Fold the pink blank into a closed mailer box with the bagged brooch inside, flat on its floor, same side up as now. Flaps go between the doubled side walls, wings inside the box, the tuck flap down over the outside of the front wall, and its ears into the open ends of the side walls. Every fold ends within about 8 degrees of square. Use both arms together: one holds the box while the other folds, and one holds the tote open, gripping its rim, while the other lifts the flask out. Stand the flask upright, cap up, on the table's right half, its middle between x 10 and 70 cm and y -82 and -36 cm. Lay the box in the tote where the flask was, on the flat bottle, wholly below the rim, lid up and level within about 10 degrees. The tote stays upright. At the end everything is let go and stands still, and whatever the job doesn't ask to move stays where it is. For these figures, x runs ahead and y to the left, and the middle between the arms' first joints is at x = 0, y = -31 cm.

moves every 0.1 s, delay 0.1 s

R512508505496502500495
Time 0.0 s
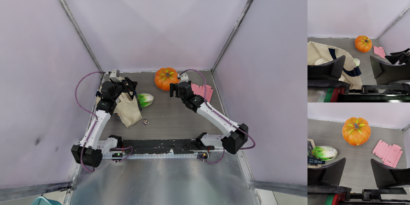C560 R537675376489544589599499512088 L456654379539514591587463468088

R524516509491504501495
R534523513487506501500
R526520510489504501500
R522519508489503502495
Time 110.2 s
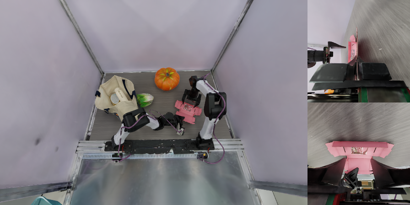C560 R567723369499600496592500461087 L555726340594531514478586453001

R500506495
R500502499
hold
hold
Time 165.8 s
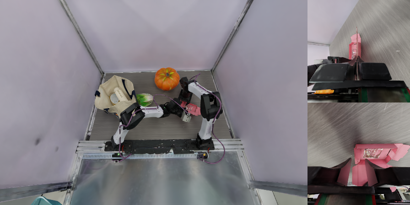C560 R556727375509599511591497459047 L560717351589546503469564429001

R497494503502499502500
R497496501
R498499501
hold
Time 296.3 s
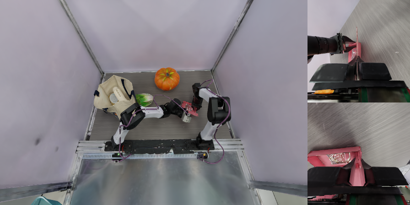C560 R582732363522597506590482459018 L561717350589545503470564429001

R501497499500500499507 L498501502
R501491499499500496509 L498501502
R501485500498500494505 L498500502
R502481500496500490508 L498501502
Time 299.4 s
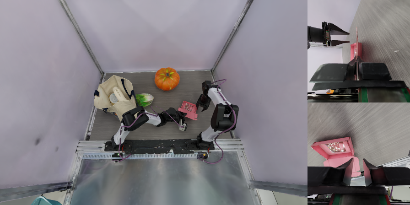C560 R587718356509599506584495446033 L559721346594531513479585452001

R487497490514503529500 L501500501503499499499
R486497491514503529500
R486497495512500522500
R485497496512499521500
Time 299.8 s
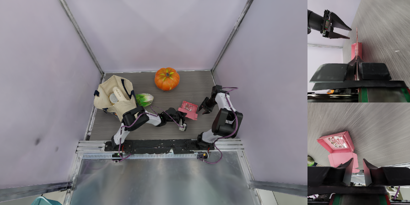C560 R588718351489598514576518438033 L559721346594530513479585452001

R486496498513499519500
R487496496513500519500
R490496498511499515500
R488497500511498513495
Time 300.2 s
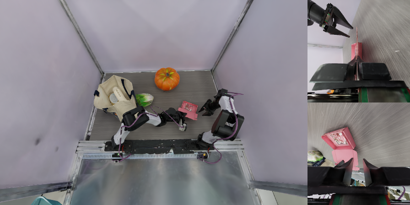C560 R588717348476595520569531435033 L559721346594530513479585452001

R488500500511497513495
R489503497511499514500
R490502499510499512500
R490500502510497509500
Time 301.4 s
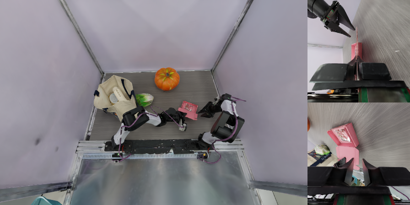C560 R585718347462588529564547439029 L559721346594530513479585452001

hold
hold
hold
hold
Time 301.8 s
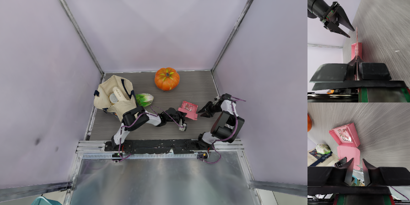C560 R585718347461587530563549440029 L559721346594530513479585452001

R496508498
R491515498
R487518497
R486516500
R488508506
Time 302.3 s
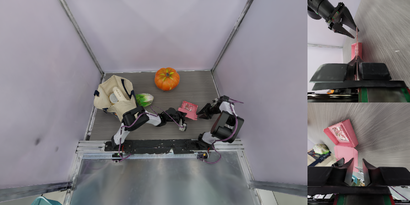C560 R582722345460587528563549439029 L559721346594530513479585452001

R490502509
R495497511501501497500
R498495509499500495500
R500495508497498492500
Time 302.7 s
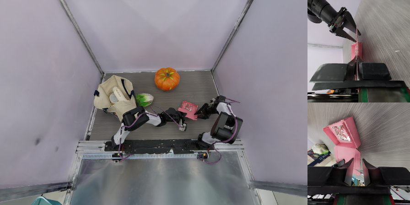C560 R579723346460587529564549441029 L559721346594530513479585452001

R502493508496497489500
R504492510494494484500
R504492509492492480500
R504495506490491477500
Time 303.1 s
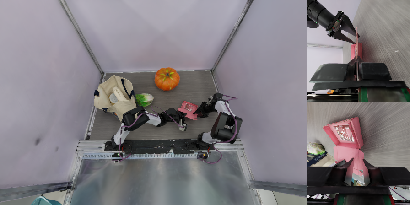C560 R577722348466590526572543445029 L559721346594530513479585452001

R504498504488491475500
R505500502487491474500
R506499502487491473500
R507499502488491473500
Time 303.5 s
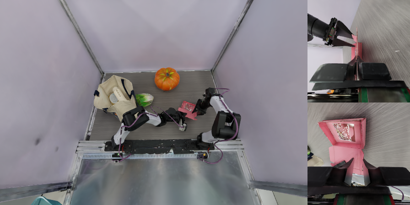C560 R575721350481597515586524454029 L559721346594530513479585452001

R508499502489492472500
R508499502489492471500
R508498502490491471500
R509497502491491471500
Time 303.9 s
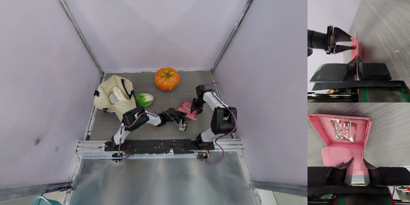C560 R573722350500600504594501466029 L559721346594530513479585452001

R510497502492492472500
R510497502494496478500
R509498502496499484500
R509498501497501489500
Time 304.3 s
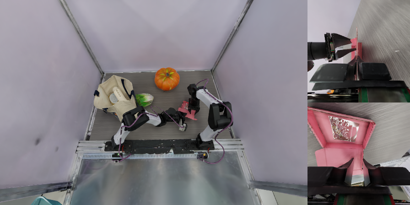C560 R572722351518598499596482476029 L559721346594530513479586453001

R509498500498502490500
R511498499498501491505
R514499497498501491505
R515493500499502493500
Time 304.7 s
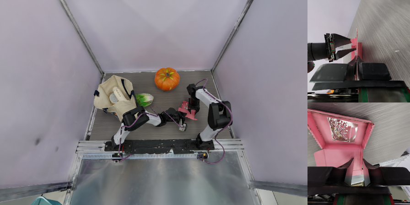C560 R573722351520598498595480476031 L559721346594530513479586453001

R515487504499503496500
R515480507500504498500
R515475510501504499500
R511479509
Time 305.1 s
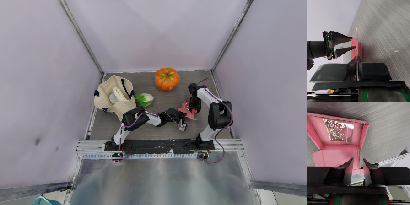C560 R575720352520598497594480473033 L559721346594530513479586453001

R507485504
R504490500
R504491501
R504492503
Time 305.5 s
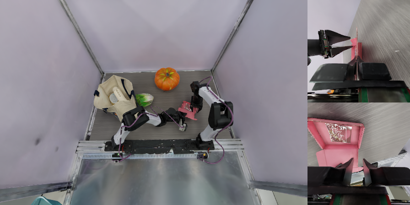C560 R576718353519598497594481472033 L559721346594530513479586453001

R504492503
R504493504
R504495502
R504498501
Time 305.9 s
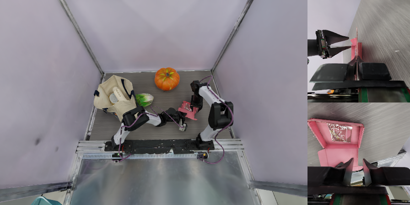C560 R576716353519598498594481472033 L559721346594530513479586453001

R504500500
R503500500
hold
hold
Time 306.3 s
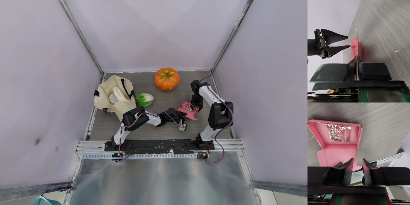C560 R577715353521598498594479472033 L559721346594530513479586453001

hold
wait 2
R499494501
R499488500
R490488504500498498500
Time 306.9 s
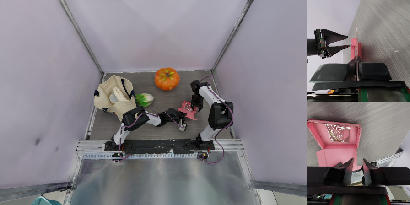C560 R577715353522598498594479472033 L559721346594530513479586453001

R480492506500496495500
R469497509499494492500
R460502511498493489500
R465504509498496490500
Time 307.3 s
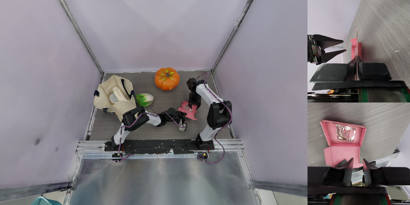C560 R571711357526597501594475478033 L559721346594530513479586453001

R467503510499497489500
R468501510500498488500
R471500509500498488500
R467502509500497488496
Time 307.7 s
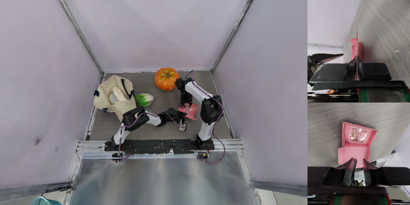C560 R559712361534594503593466486033 L559721346594530513480586453001

R471502506499497487500
R473501507499497487500
R483501503499499490500
R488500500499500491500
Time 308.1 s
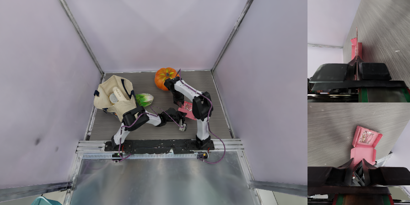C560 R547712366543590507590458492030 L559721346594530514480586453001

R491499499499500492500
R491499501499500492500
R493506498499499494500
R499510495498500495500
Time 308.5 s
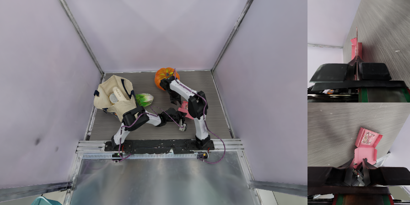C560 R543712367547588508588454493030 L559721346594530514480586453001

R503512495499501496500
R504514495499501496500
R503517495499501496500
R503519495499501497500
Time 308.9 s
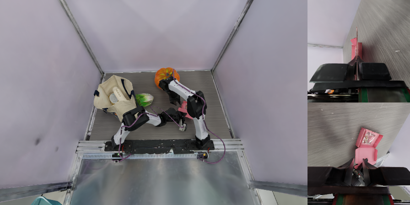C560 R543713367548587508588452494030 L559721346594530514480586453001

R502518496499501497500
R501515496
R501512497
R501511497
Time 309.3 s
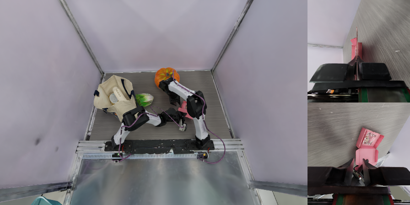C560 R543715367548587508587452494030 L559721346594530514480586453001

R501511496
R501511496
R501509496
R501506497
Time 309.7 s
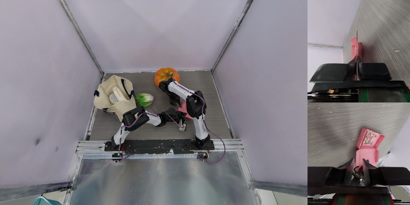C560 R543717367550587507587451493030 L559721346594530514480586453001

R500502499
hold
hold
hold
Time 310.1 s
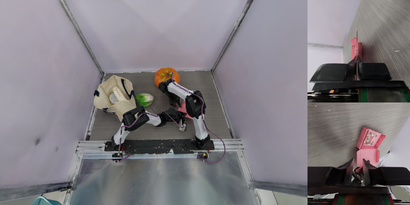C560 R543718366551586506586450493030 L559721346594530514480586453001

R502507496
R504515492
R507519488
R506515489
R505504495504500504500
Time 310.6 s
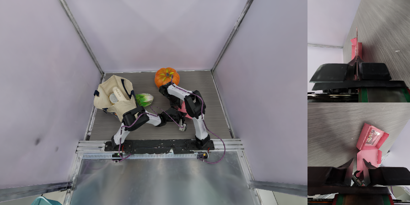C560 R546724362554584503584446496030 L559721346594530514480586453001

R504493500506501505500
R504489502506504510500
R506486503506507513500
R505486502508510518500
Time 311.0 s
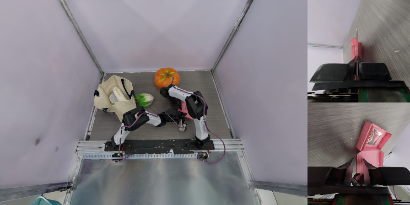C560 R547725361552585506585449494030 L559721346594530514480586453001

R504487503509513523500
R500489503511514526500
R497491503511514528500
R495493503511514529500
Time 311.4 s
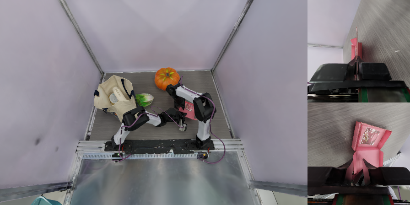C560 R551723360539592508591463480030 L559721346594530514480586453001

R493494504512514529500
R492494505512514529500
R491494506513514530500
R491493507513514530500
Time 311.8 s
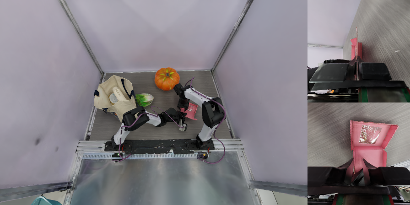C560 R554723359521597512592485464030 L559721346594530514480586453001

R492493507513513529500
R492494506512512528500
R492495504511511527500
R492496503508507521500
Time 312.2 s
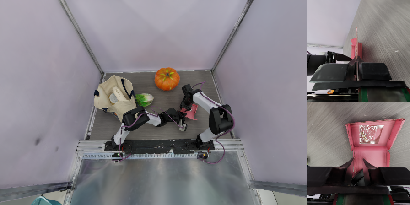C560 R555722359501597522586510450030 L559721346594530514480586453001

R492497501504503515500
R492498501502500510500
R492498501501499508500
R489498501501499507505
